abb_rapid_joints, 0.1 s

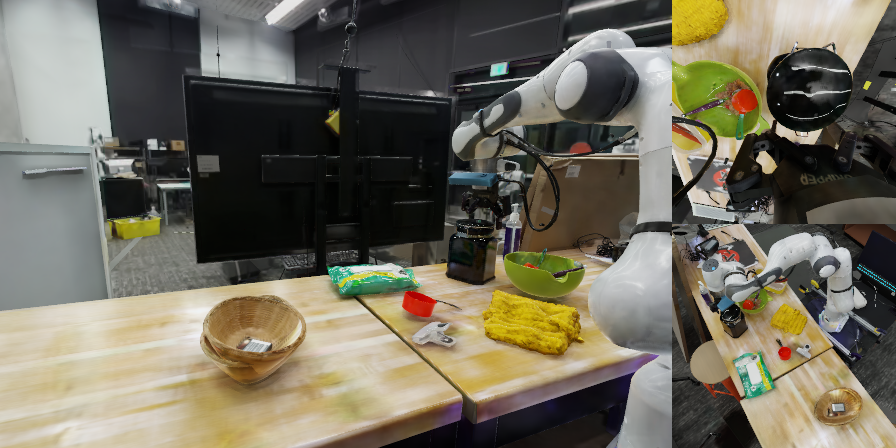R joints -35 14 1 -95 -6 113 59, 523 -384 152, -2 -10 -99, 100 -2 -1, 88. Camera -55 590 352, 80 -57 -19, -58 -82 1
MoveAbsJ [-35.2,13.9,1.1,-95.2,-5.8,112.7,58.7], vmax, fine, tool0;
g_MoveTo 88.2;

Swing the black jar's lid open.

MoveAbsJ [-35.0,12.5,1.2,-99.3,-6.5,116.6,59.3], vmax, fine, tool0;
